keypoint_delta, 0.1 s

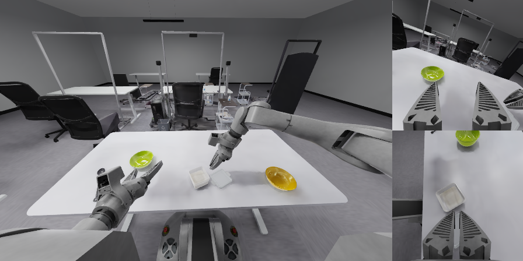R 92 516 413, -35 94 0, 11 4 99, 14. L -220 422 331, 3 37 93, 94 -33 10, 119. Base. Camera 615, 0 55 84, 100 0 0

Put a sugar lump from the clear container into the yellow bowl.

R458509507566514490546513480 L500500500 B500500500
